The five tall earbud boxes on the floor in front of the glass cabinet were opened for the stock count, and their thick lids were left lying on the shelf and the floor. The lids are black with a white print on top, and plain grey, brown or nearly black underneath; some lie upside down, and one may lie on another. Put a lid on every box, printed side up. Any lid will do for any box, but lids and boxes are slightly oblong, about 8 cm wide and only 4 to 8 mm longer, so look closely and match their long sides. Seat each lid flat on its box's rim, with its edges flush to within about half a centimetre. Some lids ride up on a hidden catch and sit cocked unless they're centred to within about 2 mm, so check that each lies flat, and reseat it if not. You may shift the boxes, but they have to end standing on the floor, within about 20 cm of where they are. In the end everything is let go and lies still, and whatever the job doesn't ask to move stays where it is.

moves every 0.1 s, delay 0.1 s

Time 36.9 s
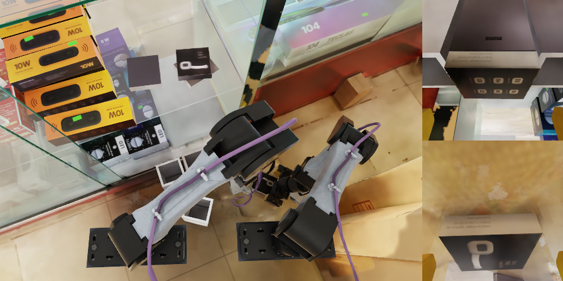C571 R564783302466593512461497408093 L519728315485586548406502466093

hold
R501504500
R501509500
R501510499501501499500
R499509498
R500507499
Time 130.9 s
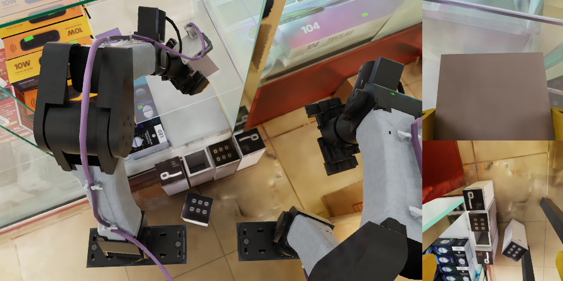C571 R562651304498598520526520405092 L495667359552577538559500419080

R440501512517520549500 L500460500505494496490
R436500512515520554500 L501454497504491494490
R437497510514517555500 L502460487494484488490
R438493509513514555500 L504468479484478483490
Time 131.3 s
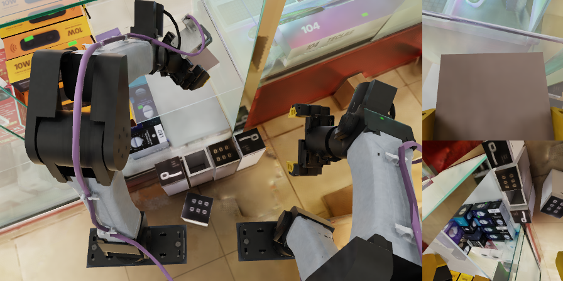C571 R546654305462586535493535407092 L495659359552574543563501422080

R446495503509509549500 L507478469473472478490
R453499498505506544500 L510483463466468475490
R464498497503502531500 L513483459463466473490
R472499496501499522500 L514480460464467474490
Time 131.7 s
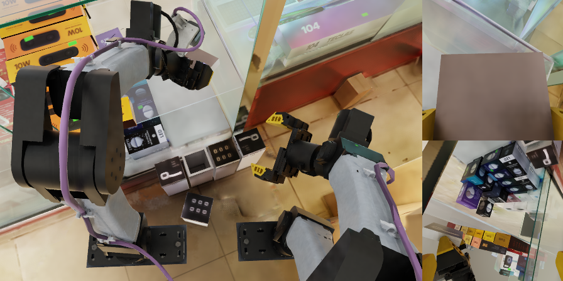C571 R530657303434561543467528410092 L495656352553576539579473445080

R480495499501496513500 L515479461465467475490
R483495499500495509500 L514479462465468476490
R484495499499495507500 L514481462465468477490
R484494500499494506500 L514481461464469478490
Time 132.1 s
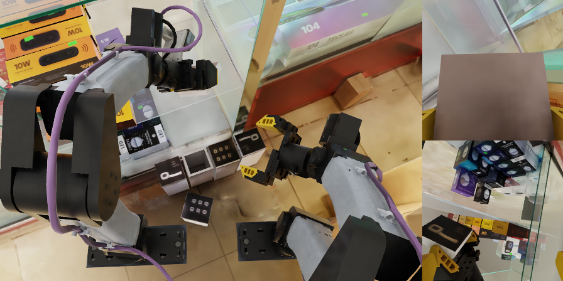C571 R525657303427554541466523409092 L497654341557576531582444486080

R485493502499494506500 L515482460463469480490
R486492503499494505500 L515481459463469481490
R491491505501495505500 L515482458462469482490
R494491505502497504500 L514484457461468483490
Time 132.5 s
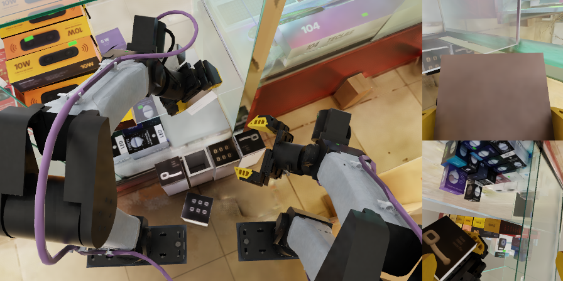C571 R521657302423554534472519406092 L500652331561576523569435531080

R496493503502499504500 L514485456458467484490
R496493502503499504500 L515486454455465484490
R496493502503499504500 L515486452452465485490
R496493502503499504500 L515486450451464487490
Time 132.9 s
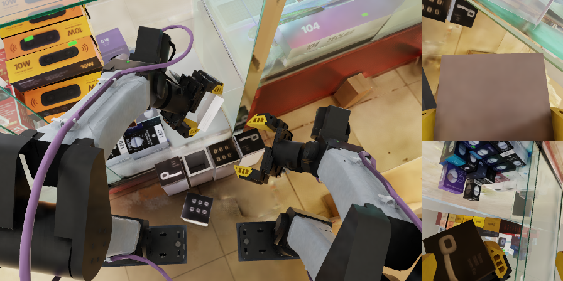C571 R521657303423554534472519406092 L504650320565575514544448573080

R496494501502499503500 L514486452455468489490
R497496501 L513487455459473491490
R498497500 L510489465471481493490
L508491473481489494490
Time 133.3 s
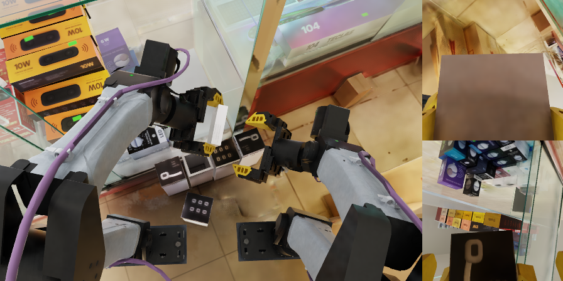C571 R520656303421551534472519406092 L508648308568573505516479596080

L506493481489494495490
L504492486493496496490
L503492489495498496490
L503493489496499496490
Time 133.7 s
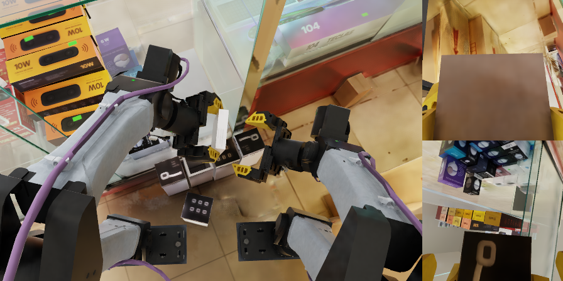C571 R520655303421550534472520406092 L509648305569572502509489599080

L503492489497499496490
L503493490497499497490
L502494491498500497490
L502496494
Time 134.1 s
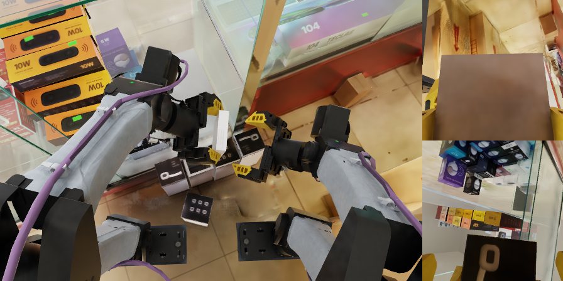C571 R520655303421550534472520406092 L509646304571571502508490599080

L501499496
hold
hold
hold
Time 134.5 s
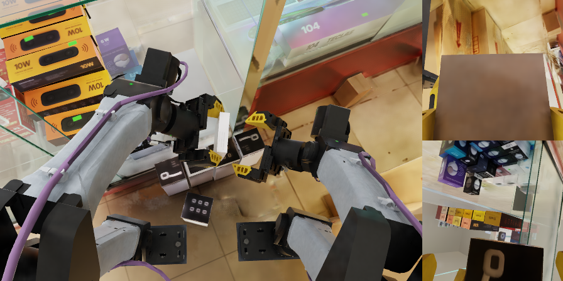C571 R520655303421550534472520406092 L510646302572570500508492599080

hold
R494500500498496500500
R487500501495493501500
R482499503494491502500
R481500504492490502500
R483500504493492501500
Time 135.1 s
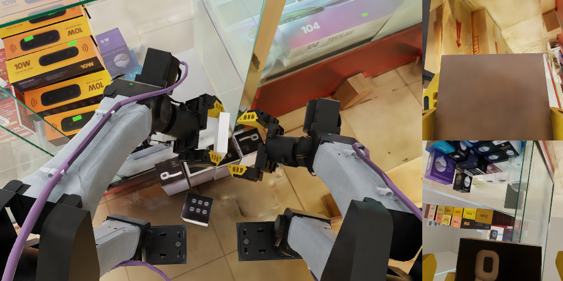C571 R515654303417550525481517403092 L510646302572569500508492599080

R485500504493493501500
R488500503494495501500
R490501503495496500500
R491502502495496500500
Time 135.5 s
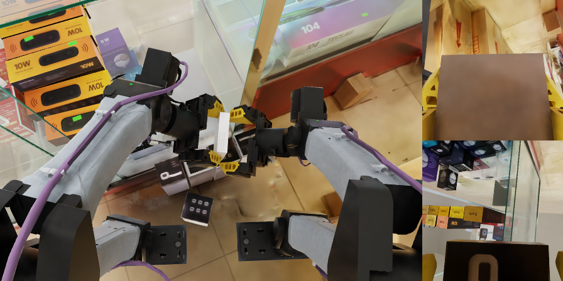C571 R510654303415550515490513401092 L510646302572569500508492599080

R491502502496496500500
R495503502496498500500
R498503502497500500500
R501503502
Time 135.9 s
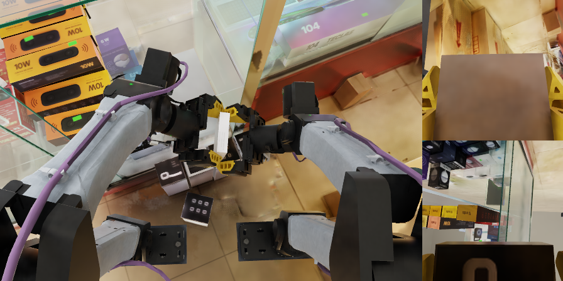C571 R507653303414550511494511401092 L510646302572569500508492599080

R501503502
R501503502
R501503502
R501502502
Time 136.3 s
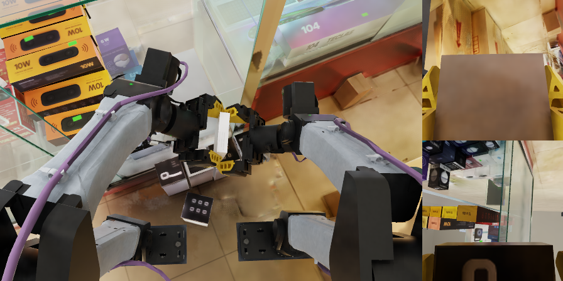C571 R507654303414551510494509401092 L510646302572569500508492599080

R501501502
R501500502
hold
hold
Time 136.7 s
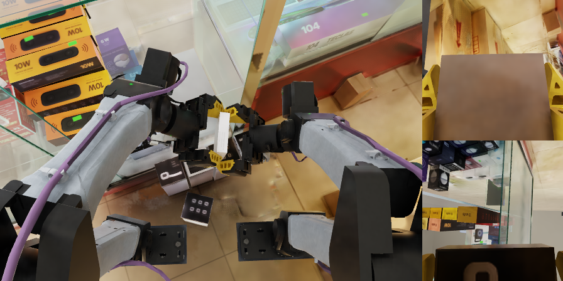C571 R507654303414551510494508401092 L510646302572569500508492599080

hold
R500500500500500500470
R500500500500500500469
R500500500500500500482
R500500500500500500482
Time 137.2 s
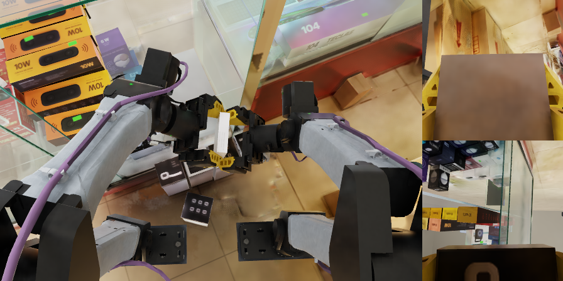C571 R507654303414551510494508401080 L510646302572569500508492599080

R500500500500500500482
L500500501500500500514
L500500501500500500514
L500500501500500500511
hold
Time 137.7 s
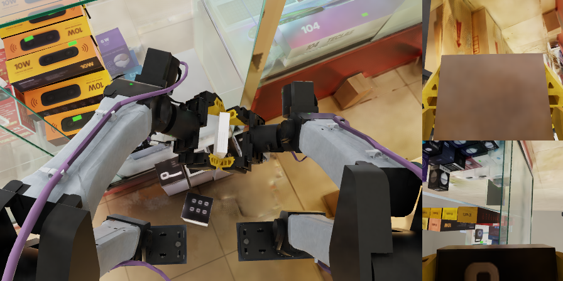C571 R507654303414551510494508401080 L510646302572569500508492599092

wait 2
L496500501502499500500
L493500501503498500500
L486500502506497501500
L480500503508496501500
L466504505514496506500
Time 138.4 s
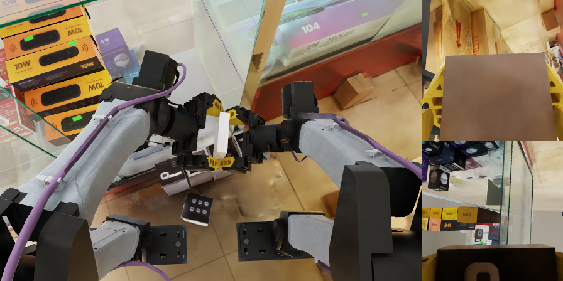C571 R507654303414551510494508401080 L508645302572569502507489599093

L457508506519496511500
R499507504512493496490 L447518503526505523500
R498513507524486493490 L442525500530514534500
R496525509537476489490 L438529495529521542500
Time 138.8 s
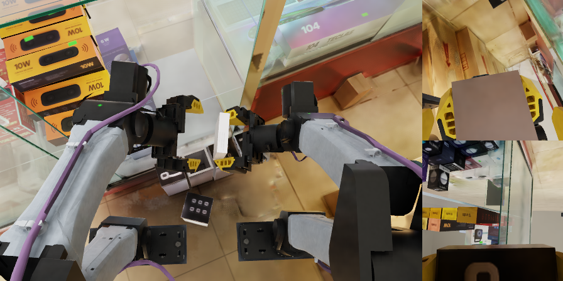C571 R507655303414551510496511401080 L496647303564574519507469595093

R494533509545469486490 L434530491526523547500
R493540506549465485490 L437526488520521544500
R493543505552462485490 L442522488515518540500
R493544503552461485490 L457515490508512529500
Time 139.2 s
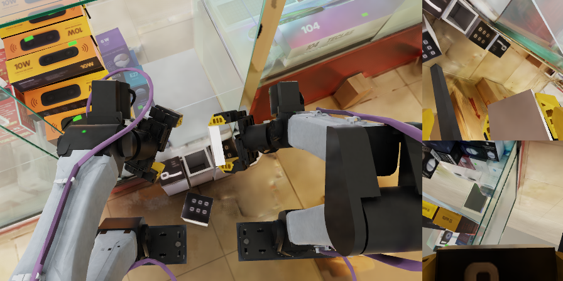C571 R505664305417556505525544414080 L480653301537587531539454580093

R493545500550461486490 L469511492504507520500
R494542498547462487490 L480507495501503512500
R495540498545463488490 L486506496500501508500
R496538499545464489490 L490505497499499506500
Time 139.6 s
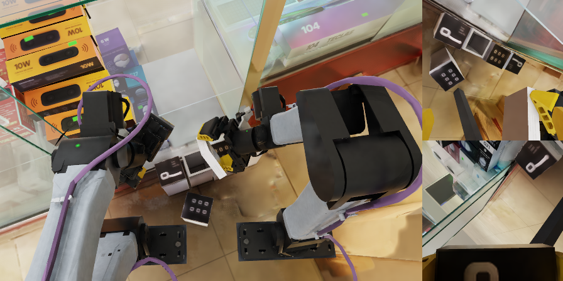C571 R501677305422563500556569454080 L473656299525591534554458573093

R496538499544464489490 L491504497499499505500
R496537498543463489490 L491504497499498504500
R496535499542463489490 L492503498499498504500
R497534500542463490490 L493503498499498503500
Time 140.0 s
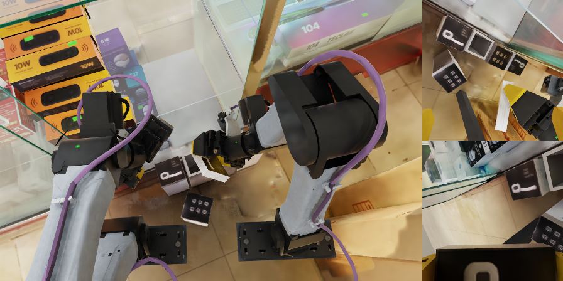C571 R499688304428569498569572503080 L472656299524591534555459573093

R497533501542463491490 L495502499
R497533502542462491490 L497501499
R497532504542461491490
R496532505543459491490
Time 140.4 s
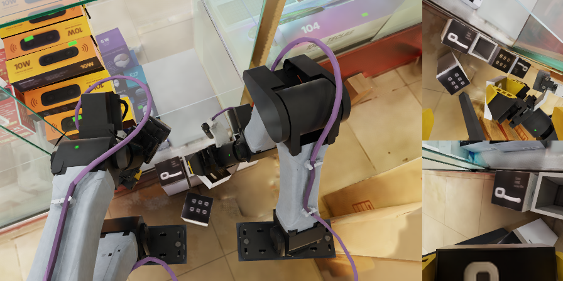C571 R498699302434575498564559550080 L471656298521592534555460574093

R496532507543458492490
R495533507543455492490
R496535505541453492490
R497536503537452493490
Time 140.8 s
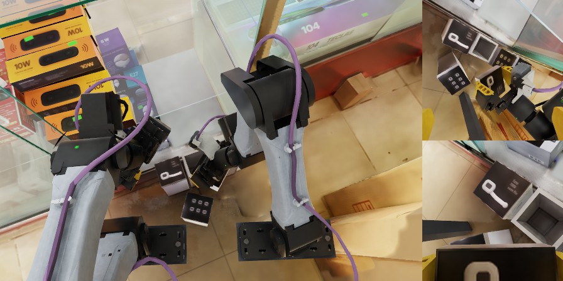C571 R496710302439579498538531587080 L470657298521592533555461574093

R498538500533451494490
R499536500524453495490
R500534498517456496490
R500527503508464497490
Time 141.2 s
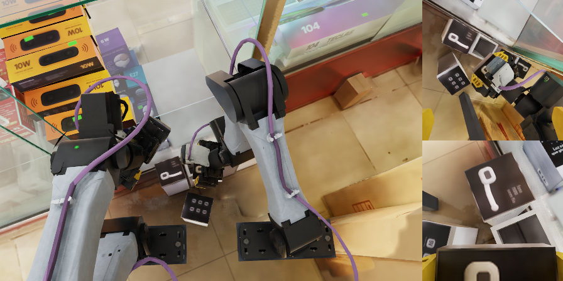C571 R493721306442581496496502600080 L470656298521592534555461574093

R502523502500471497490
R503519498496480497490
R503516494494488498490
R503513490493493498490
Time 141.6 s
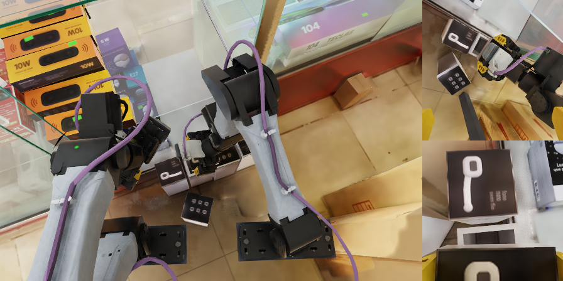C571 R490728313445583489470493595080 L470656298521592534555461574093

R498510498496496500490
R497505498497497501490
R501503491496497501490
R503503485495497500490
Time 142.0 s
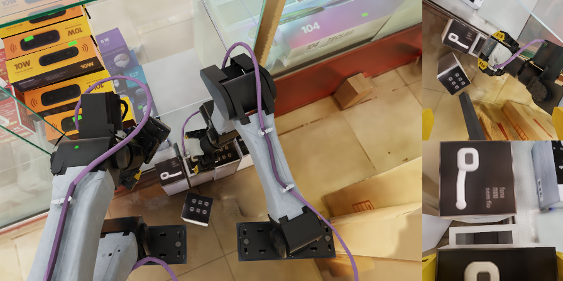C571 R488730316446583487467493594080 L470656298521592534555461574093

R504503484495498500490
R504503484495498500490
R504503484495498500490
R504503484495498500490
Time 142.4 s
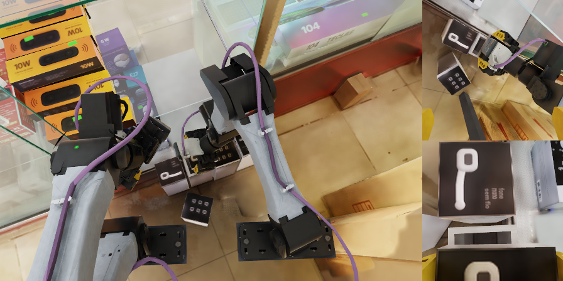C571 R488730316446583487467493594080 L470656298521592534555461574093

R504503486496499499490
R504502490497499499490
R503501493
R502500497
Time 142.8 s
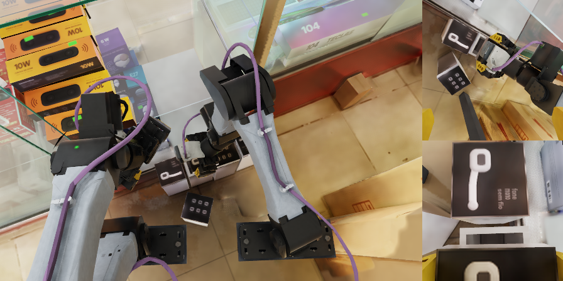C571 R489731313446583484465496594080 L470656298521592534555461574093

hold
hold
hold
hold
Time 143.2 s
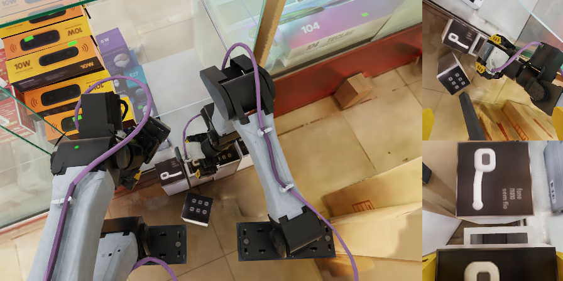C571 R489731312447583483465497594080 L470656298521592534555461574093

R496502501499501500490
R493504501
R491507502
R488508504
R486508506500500501490
R487507508
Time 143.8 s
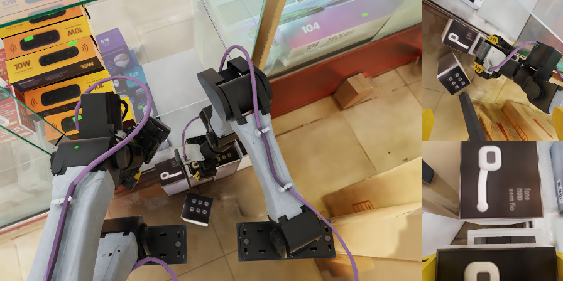C571 R489733311447583481465499594080 L470656298521592534555461574093

R490507509
R493507508
R495508507
R496510506
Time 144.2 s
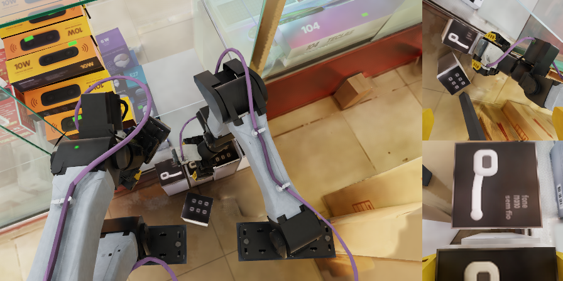C571 R487735311446582480464499593080 L470656298521592534555461574093

R498511506501501498490
R499512506502501497490
R501512507502501497490
R503511507502501497490
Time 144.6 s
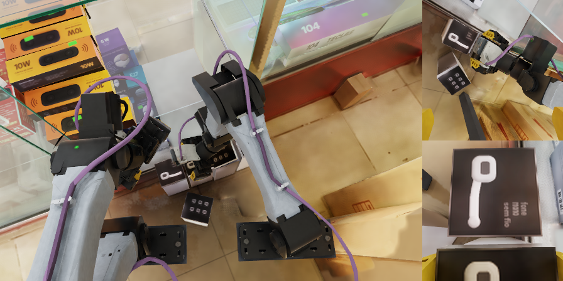C571 R485736311445581478463500593080 L470656298521592534555461574093

R502508509503501497490
R500504511504501497490
R499503512504501497490
R500503512504501497490
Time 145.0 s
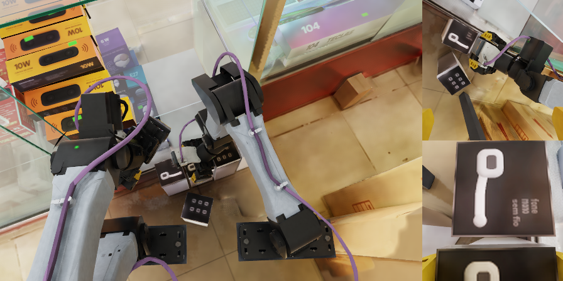C571 R486738309445581477463501593080 L470656298521592534555461574093

R500503512504501498490
R501502510503501498490
R501502505
R501501502
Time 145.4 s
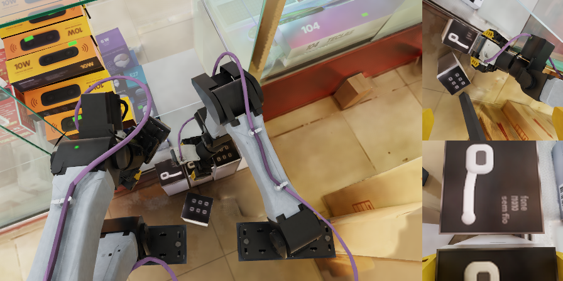C571 R485738312447582480463499593080 L470656298521592534555461574093

hold
hold
hold
hold
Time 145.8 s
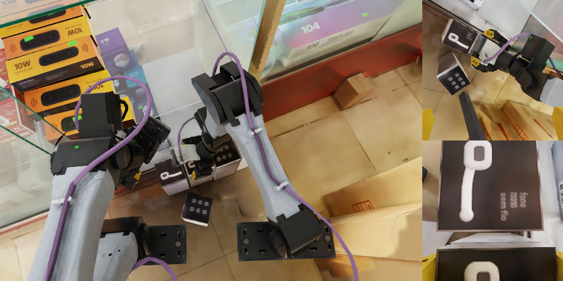C571 R486738312447583480464499593080 L470656298521592534555461574093

R498500500
R498500500
R498501501
R499502501
R499503501
R499503499
R499504500
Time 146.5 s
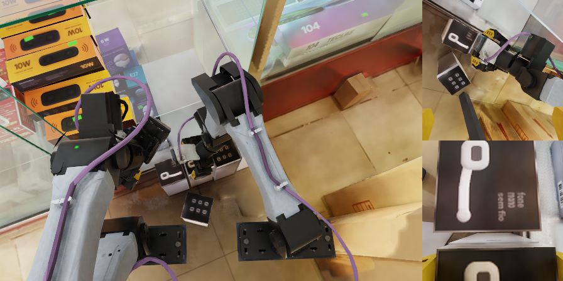C571 R486739313447583480464499593080 L470656298521592534555461574093

R499504500
R500504501
R500502501
hold
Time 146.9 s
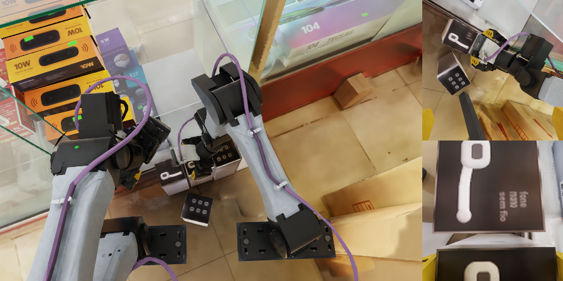C571 R485740312447582480464500593080 L470656298521592534555461574093

hold
R499501501501500500514
R499501501501500500513
R500501501501500500511
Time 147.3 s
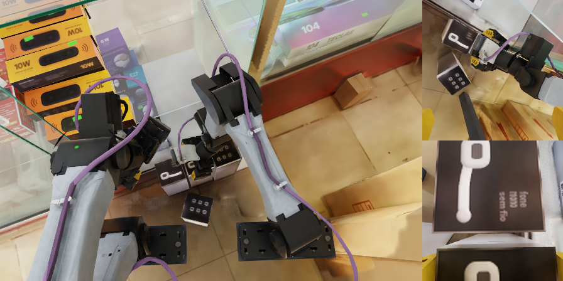C571 R486740312447582480464500593086 L470656298521592534555461574093

hold
hold
hold
R496497499499500503500
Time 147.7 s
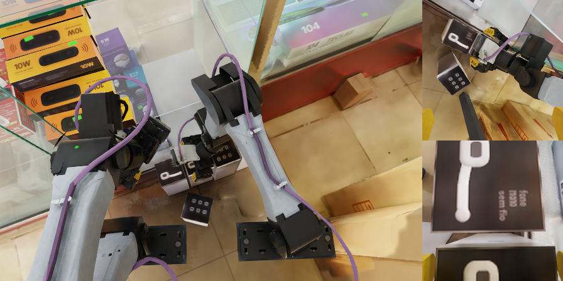C571 R486740312447583480464499593092 L470656298521592534555461574093

R494494496497499506500
R491490494495499509500
R488486493493499513500
R486484491492499515500
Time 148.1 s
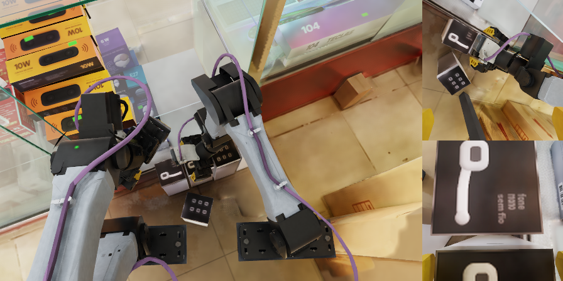C571 R485739312445581480464499593092 L470656298521592534555461574093

R485482491492499516500
R488483493493499515500
R489484496495500514500
R493475497501499511500
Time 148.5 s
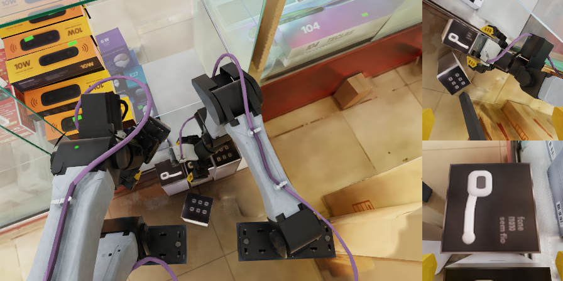C571 R482736311438575476464500593092 L470656298521592534555461574093

R495466497506498510500
R503462488510498508500
R505458487514497508500
R510461494522497506500
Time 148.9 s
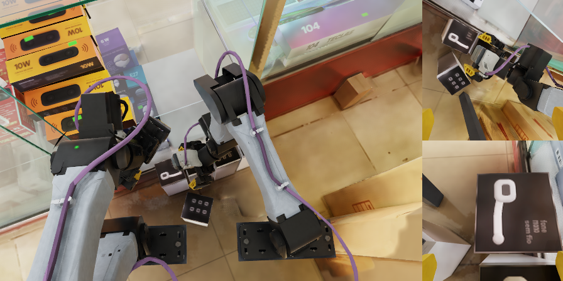C571 R485732303435572475464500593092 L470656298521592534555461574093

R515467500529497503500
R526468508534499498500
R537468513536501495500
R547469525533507492500
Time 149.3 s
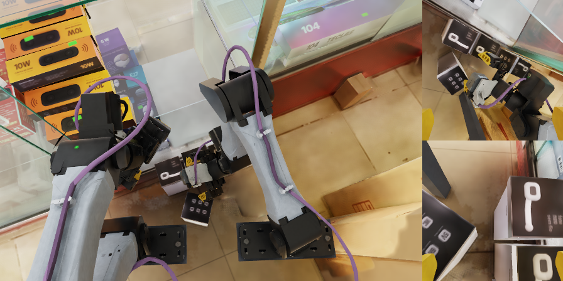C571 R493724295437576486462486591092 L470656298521592534555461574093

R553472537531511491500
R543478538523511494500
R532484531516509496500
R515487520511503498500
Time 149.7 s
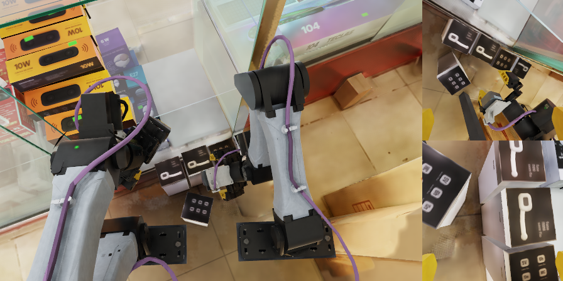C571 R510719300444582510474471592092 L470656298521592534555461574093

R505489511508499499500
R501489508506498499500
R500489508506498500500
R500489508506498500500
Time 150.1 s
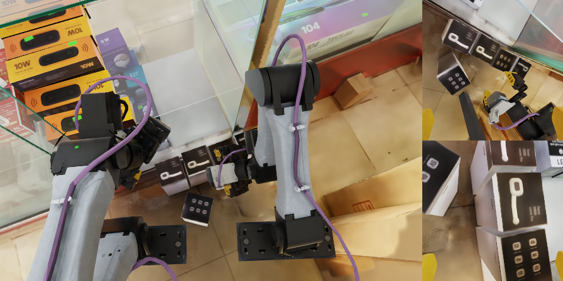C571 R513719302445583514476468592092 L470656298521592534555461574093

R499489508506498500500
R499490507505498500500
R499494505503499500500
R500498501
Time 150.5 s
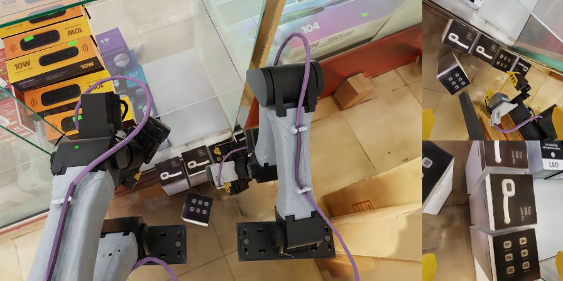C571 R512716304445582517474464590092 L470656298521592534555461574093

hold
hold
hold
hold
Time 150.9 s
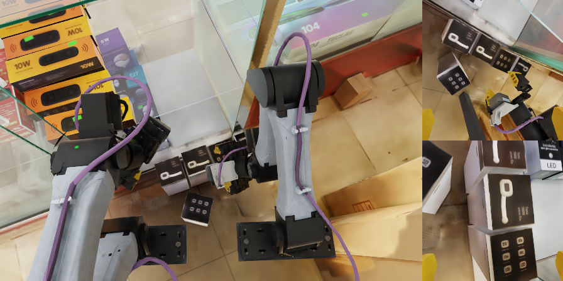C571 R512716304445582518474463589092 L470656298521592534555461574093

hold
hold
hold
hold
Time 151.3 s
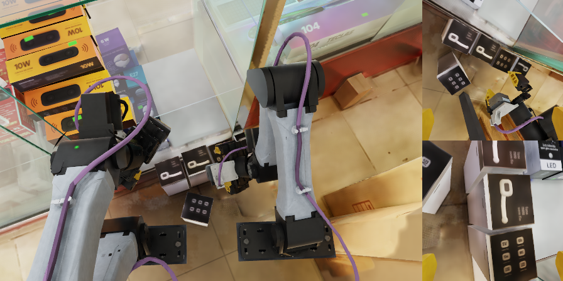C571 R512716304445582518474463589092 L470656298521592534555461574093

hold
hold
hold
hold
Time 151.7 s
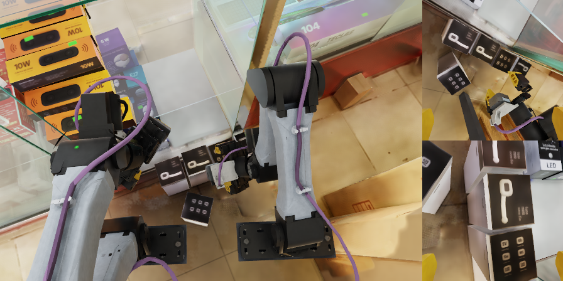C571 R512716304445582518474463589092 L470656298521592534555461574093

hold
hold
hold
